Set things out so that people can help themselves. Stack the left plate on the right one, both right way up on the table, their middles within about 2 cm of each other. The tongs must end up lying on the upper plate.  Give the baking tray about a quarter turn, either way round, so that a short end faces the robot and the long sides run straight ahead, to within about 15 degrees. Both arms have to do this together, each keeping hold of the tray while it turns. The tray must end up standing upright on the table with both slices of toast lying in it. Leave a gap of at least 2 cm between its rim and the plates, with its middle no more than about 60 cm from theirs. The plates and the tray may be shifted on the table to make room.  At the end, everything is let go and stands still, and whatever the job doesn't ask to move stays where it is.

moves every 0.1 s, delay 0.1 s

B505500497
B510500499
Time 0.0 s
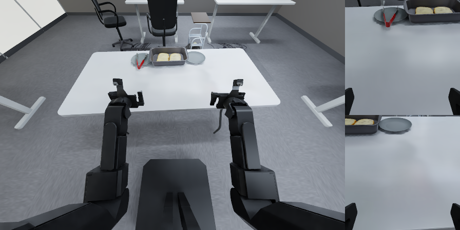C561 R566599339501538593600498500099e578609223 L448597338498535594600501501099e440609221

B515500499
B519500499
B521500499
B521500499
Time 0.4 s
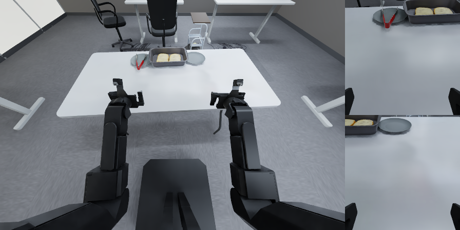C561 R565598340501538593600498500099e578608223 L448596339498535594600501502099e439608221

B521500499
B521499499
B521499499
B521499499
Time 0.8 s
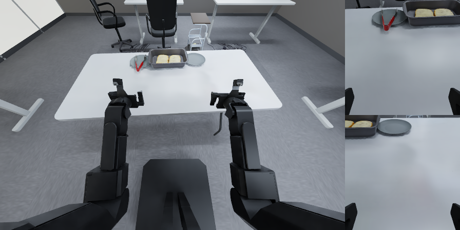C561 R567597342502538593600498499099e579606226 L450594342499535594600501501099e440606225

B521499499
B521499499
B521499499
B520499499
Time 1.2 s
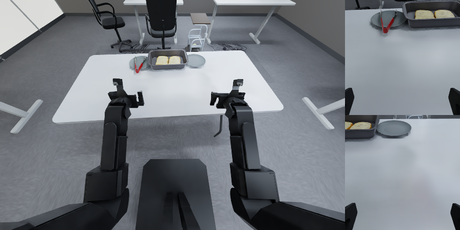C560 R566597340502538593600498499099e577607224 L449595340499535594600501501099e439607223

B520499499
B520499499
B521499499
B521499499
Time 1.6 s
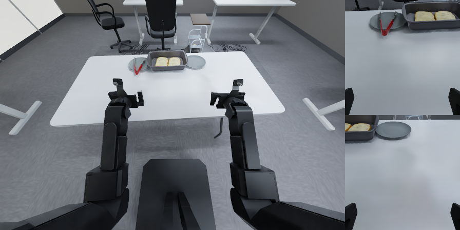C561 R565597337501538593600498500099e577607221 L448595337498535594600501501099e439607219

B521499499
B521499499
B521499499
B521499499
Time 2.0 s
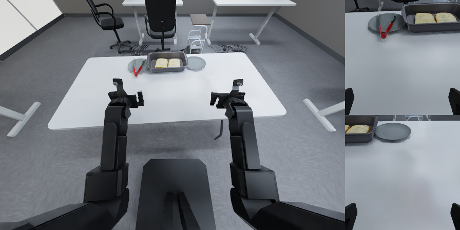C561 R567595340501538593600498500099e579604224 L450593340499535594600501501099e441605223

B521499499
B521499499
B521499499
B521499499
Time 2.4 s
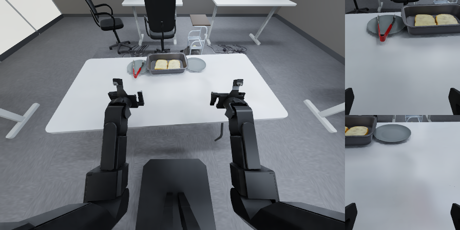C561 R564596338501538593600498500099e576605221 L447593338499535594600501501099e437605221

B521499499
B520499499
B520499500
B520499499
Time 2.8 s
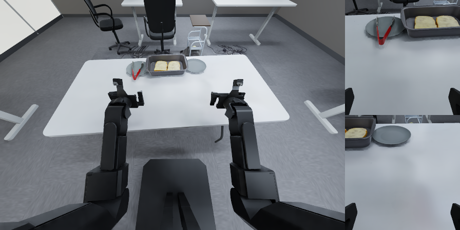C561 R565597340500538593600498501099e578607224 L447595339498535594600501502099e439607222

B521499499
B521499499
B521499499
B521499499
